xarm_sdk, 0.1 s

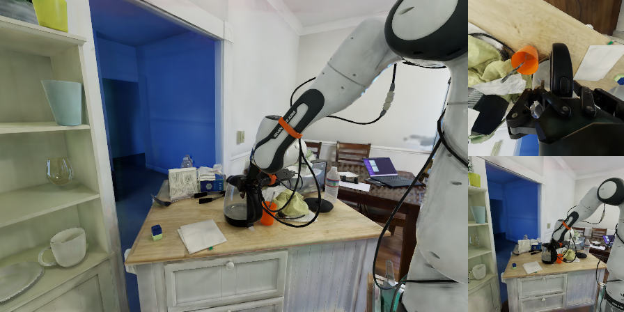R 528 -202 145, 34 -16 -93, 44 90 0, 69. Camera 155 465 479, 55 -81 -22, -82 -57 2
arm.set_servo_cartesian([528.5, -202.1, 145.2, -180.0, 22.0, 154.0])
arm.set_gripper_position(672)

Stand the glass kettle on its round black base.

arm.set_servo_cartesian([528.2, -202.0, 145.1, -180.0, 22.0, 153.9])
arm.set_gripper_position(633)
